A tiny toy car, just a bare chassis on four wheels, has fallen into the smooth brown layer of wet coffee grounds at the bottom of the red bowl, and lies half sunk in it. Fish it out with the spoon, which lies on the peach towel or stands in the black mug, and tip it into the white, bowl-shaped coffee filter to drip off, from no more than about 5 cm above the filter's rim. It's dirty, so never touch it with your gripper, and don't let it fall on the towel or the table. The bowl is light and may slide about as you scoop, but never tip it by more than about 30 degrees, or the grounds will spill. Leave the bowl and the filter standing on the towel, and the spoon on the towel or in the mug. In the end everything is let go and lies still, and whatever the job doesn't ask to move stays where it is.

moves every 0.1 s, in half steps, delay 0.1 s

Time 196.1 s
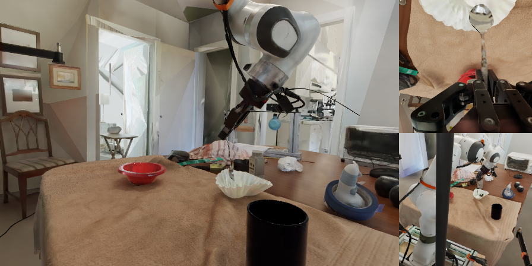C506 R516516398447582522463501407013e460421317

R517516510
R516516507
R512512504
R507508501
hold
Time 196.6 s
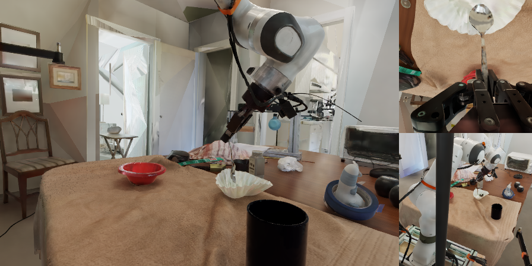C506 R518518399446581524462503407013e462424318

hold
R497494499
R497496499
R497498497
R497498497
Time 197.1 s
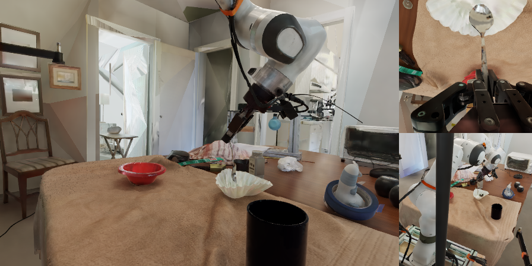C506 R519518399446580525462503407013e461423318

R497498497
R497498497
R497498497
R497498497
R482474503493500483490
R467450509487500468490
R452438511481500454490
R439434505478502444490
R429460483476504441490
R423488460476506441490
